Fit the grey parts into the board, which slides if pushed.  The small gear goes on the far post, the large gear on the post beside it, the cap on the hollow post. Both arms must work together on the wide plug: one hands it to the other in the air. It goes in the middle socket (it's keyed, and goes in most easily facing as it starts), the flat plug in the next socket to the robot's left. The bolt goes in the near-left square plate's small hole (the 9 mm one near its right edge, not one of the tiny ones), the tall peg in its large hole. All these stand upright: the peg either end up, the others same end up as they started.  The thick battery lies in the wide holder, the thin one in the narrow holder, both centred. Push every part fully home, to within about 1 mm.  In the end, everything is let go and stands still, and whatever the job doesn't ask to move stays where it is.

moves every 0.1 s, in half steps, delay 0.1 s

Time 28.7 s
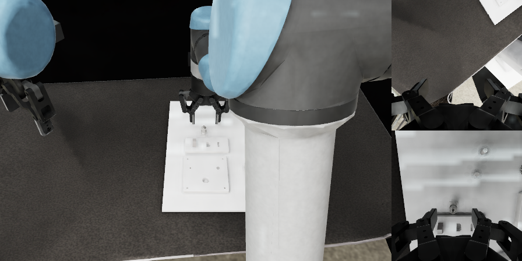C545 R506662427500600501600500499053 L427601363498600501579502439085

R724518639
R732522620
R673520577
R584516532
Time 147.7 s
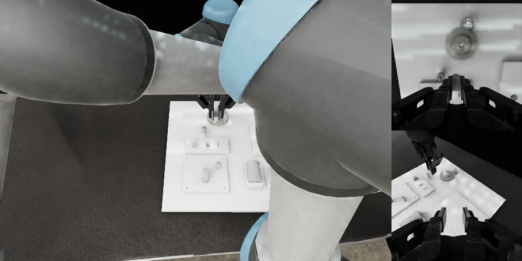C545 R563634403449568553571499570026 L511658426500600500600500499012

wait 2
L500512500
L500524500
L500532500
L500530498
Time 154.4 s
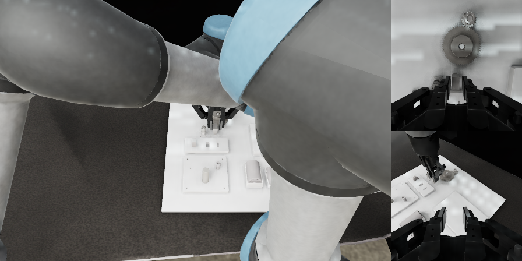C545 R563634403449568553571499570026 L511668427500600500600500499019

L496510498
L496508498
L498506498
L498504498
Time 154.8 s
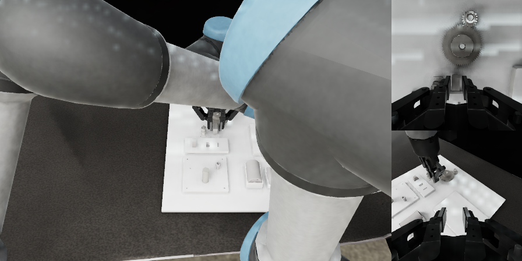C545 R563634403449568553571499570026 L511668427500600500600500499019

L498504498500500500481
L498502500500500500481
L498500500500500500482
L498500500500500500488
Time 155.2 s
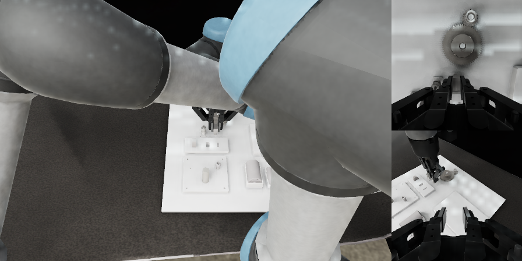C545 R563634403449568553571499570026 L511669426500600500600500499012

L500500500500500500488
L500500500500500500488
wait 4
L500488500
L500476500
L500466500
L500464502
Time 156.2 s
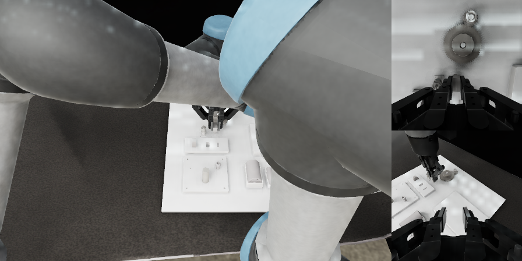C545 R563634403449568553571499570026 L511667426500600500600500499012

L502462502
L502462502
L502474502
L502486502
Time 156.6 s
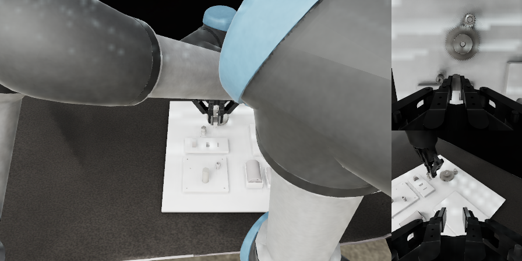C545 R563634403449568553571499570026 L510662426500600499600500499012

L502492504
L502492504
L502494502
hold
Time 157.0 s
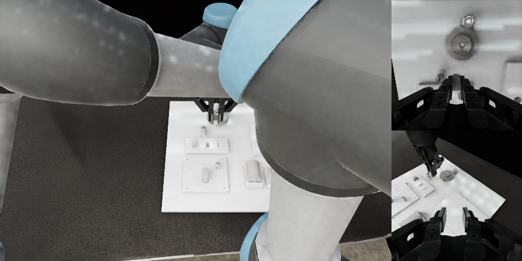C545 R563634403449568553571499570026 L511661426500600500600500499012

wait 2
L490508469492500495490
L469524411481500485490
L458528387475498482490
L473518426485498487490
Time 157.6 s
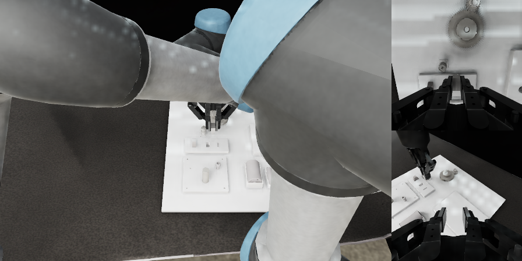C545 R563634403449568553571499570026 L507663417505600493600495499012

L492504479
hold
hold
hold
